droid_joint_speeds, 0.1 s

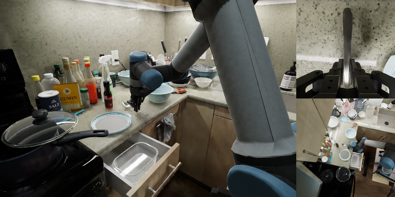R joints -202 -59 106 -150 -94 156, 639 -133 32, 19 -15 -97, -1 99 -15, 10. Camera 103 429 420, 58 -71 -39, -77 -63 0

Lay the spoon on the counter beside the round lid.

[-0.01, 0.01, -0.02, 0.01, 0.00, -0.01, 0.97]
